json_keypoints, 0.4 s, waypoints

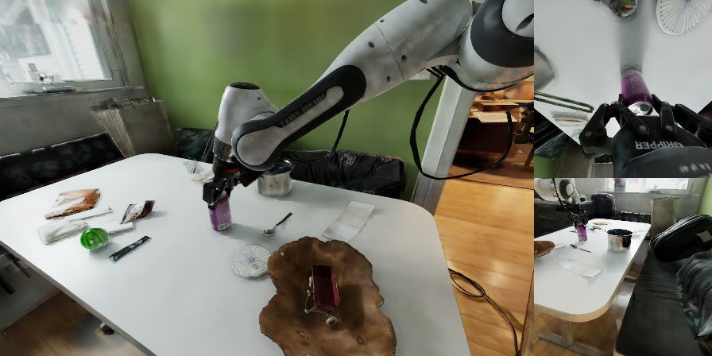R 788 317 95, 31 13 -94, -38 93 1, 65. Camera 245 564 447, 70 -56 -43, -63 -77 -3
{"arm": {"points": [751.0, 301.3, 208.5, 803.6, 277.6, 95.1, 771.7, 356.2, 95.6]}}

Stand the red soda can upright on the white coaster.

{"arm": {"points": [740.8, 300.7, 235.7, 793.3, 276.8, 122.4, 761.5, 354.7, 122.5]}}
